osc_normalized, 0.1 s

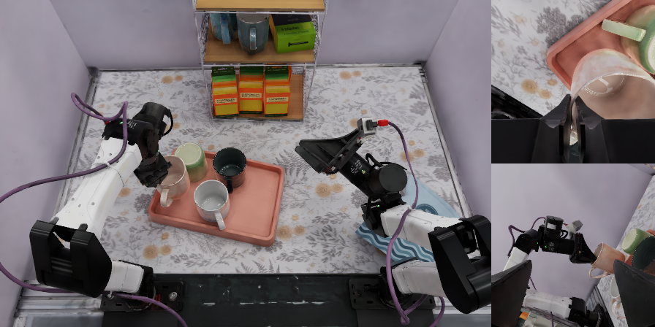R 271 -89 267, 62 73 29, 42 0 -91, 90. L 244 270 159, 24 25 -94, 65 -76 -4, 5. Camera -185 26 975, 50 2 -86, 0 -100 -3

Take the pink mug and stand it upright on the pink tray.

[0.000, 0.000, 0.000, 0.000, 0.000, 0.000, -1.00, -0.007, 0.001, -0.057, 0.000, 0.011, 0.001, 1.00]
